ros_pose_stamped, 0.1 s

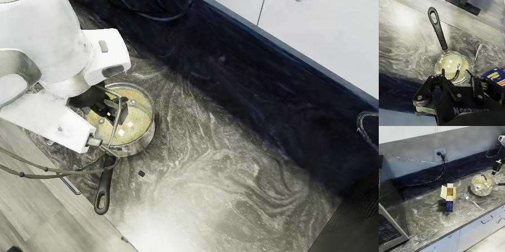R 649 -79 196, 9 7 -99, -29 96 4, 60. Camera 534 -402 722, 36 29 -89, 65 -76 1
pose: {position: {x: 0.6494, y: -0.0794, z: 0.1965}, orientation: {x: -0.143, y: 0.988, z: 0.030, w: 0.051}}
gripper: {position: 0.0598}

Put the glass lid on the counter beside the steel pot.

pose: {position: {x: 0.6745, y: -0.0715, z: 0.1984}, orientation: {x: -0.059, y: 0.998, z: 0.009, w: 0.024}}
gripper: {position: 0.0603}
